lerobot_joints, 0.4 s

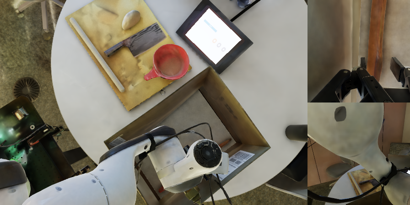R joints -15 45 -7 -93 -17 142 -12, 648 -301 123, 0 -29 -96, -7 96 -29, 44. Camera 555 -66 933, 11 7 -99, 85 -53 5
{"j1.pos": -15.2, "j2.pos": 45.1, "j3.pos": -7.0, "j4.pos": -92.5, "j5.pos": -16.5, "j6.pos": 142.0, "j7.pos": -11.7, "grip.pos": 51}

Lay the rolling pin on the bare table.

{"j1.pos": -15.7, "j2.pos": 48.6, "j3.pos": -7.0, "j4.pos": -89.5, "j5.pos": -15.7, "j6.pos": 143.5, "j7.pos": -11.1, "grip.pos": 51}
